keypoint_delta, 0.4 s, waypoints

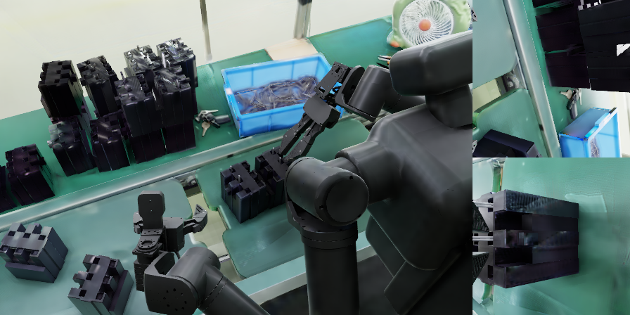R 137 882 726, -58 73 -37, 53 -2 -85, 20. L -153 871 549, 1 57 82, 100 -2 1, 108. Camera 1031, 0 78 63, 100 0 0

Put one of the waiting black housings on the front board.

R545454514470500555517500461
